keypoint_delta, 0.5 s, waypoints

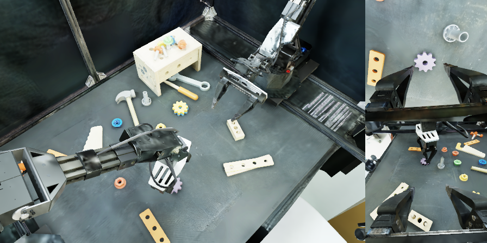R 120 642 455, -61 40 -68, -74 1 67, 63. L -26 727 286, -4 100 5, 47 -3 88, 62. Camera 765, 0 84 55, 100 0 0

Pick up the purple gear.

R500500500 L498524497494502496494497496
